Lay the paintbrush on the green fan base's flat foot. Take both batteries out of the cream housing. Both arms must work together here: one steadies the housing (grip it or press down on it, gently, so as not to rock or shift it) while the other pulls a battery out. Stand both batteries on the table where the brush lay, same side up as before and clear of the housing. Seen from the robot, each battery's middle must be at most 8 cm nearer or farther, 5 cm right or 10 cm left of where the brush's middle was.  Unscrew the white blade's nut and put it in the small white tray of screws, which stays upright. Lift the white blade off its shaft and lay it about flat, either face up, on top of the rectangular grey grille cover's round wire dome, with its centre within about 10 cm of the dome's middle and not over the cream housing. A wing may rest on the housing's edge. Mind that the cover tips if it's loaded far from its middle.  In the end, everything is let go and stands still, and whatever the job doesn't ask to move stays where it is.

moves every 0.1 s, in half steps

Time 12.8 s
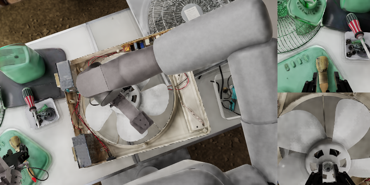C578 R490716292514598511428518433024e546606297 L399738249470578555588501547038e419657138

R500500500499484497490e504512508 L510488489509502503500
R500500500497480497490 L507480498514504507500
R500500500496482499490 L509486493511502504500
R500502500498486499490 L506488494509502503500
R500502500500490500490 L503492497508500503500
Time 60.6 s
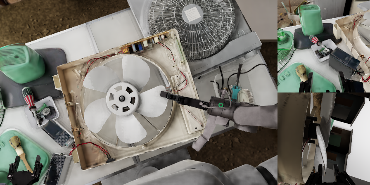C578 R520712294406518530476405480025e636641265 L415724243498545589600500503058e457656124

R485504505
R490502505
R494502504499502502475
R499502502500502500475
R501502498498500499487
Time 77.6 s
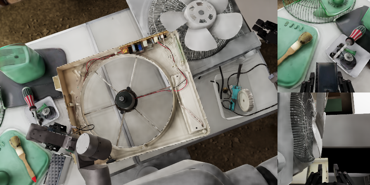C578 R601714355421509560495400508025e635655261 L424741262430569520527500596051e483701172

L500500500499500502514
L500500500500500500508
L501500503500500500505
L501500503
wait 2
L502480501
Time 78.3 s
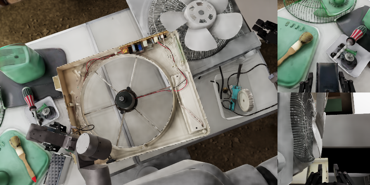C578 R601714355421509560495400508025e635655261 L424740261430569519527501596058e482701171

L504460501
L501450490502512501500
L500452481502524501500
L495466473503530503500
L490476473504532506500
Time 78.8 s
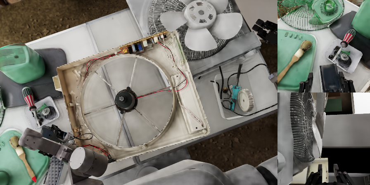C578 R601714355421509560495400508025e635655261 L424730259434567533543499590058e477697160

L490486475507528515500e450456406
L490490481514524522500e450448412
L495500479512526519500
L493500478511528517500
L489498477510530514500
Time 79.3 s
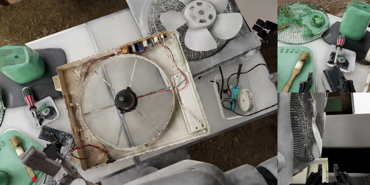C578 R601714355421509560495400508025e635655261 L421727255435551557564496577058e462683140

L487496476509532512500
L485496476506534508500
L486496474504536508500
L486496474499536504500
L486500474493536502500
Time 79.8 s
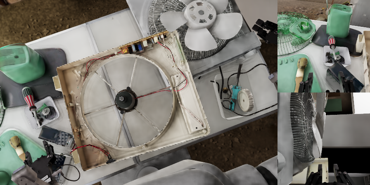C578 R601714355421509560495400508025e635655261 L419726250455545577585495552058e443661128

L485492478491536501500
L485494478489534500500
L490494486493520502500
L490496486495516502500
L494498487497522501500e517472489
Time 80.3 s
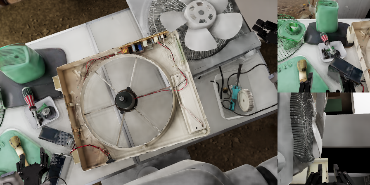C578 R601714355421509560495400508025e635655261 L417725247475549584595497530058e434645127

L488498485497520503500e531482483
L483498483499516504500
L486496486502518505500
L486500485502520505500e529502491
L491500488501514503500e543518487
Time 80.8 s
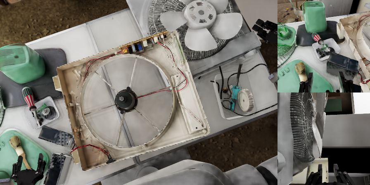C578 R601714355421509560495400508025e635655261 L416724243490548587599499512058e439642124

L485498495
L494498500
hold
hold
hold
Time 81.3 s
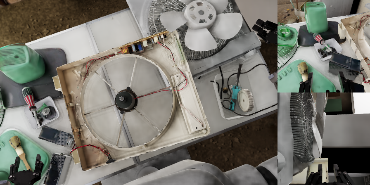C578 R601714355421509560495400508025e635655261 L415724243490547587599500512058e441643124

hold
hold
hold
hold
hold
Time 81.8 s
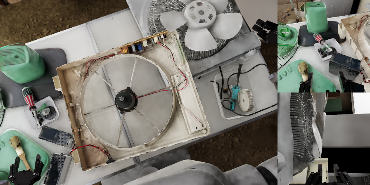C578 R601714355421509560495400508025e635655261 L414724243490547587599500512058e441643124

hold
hold
hold
hold
hold
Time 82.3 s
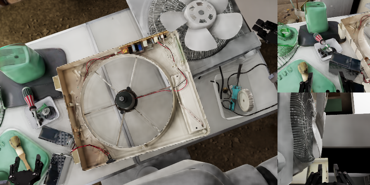C578 R601714355421509560495400508025e635655261 L414724243490547587599500512058e441643124

done
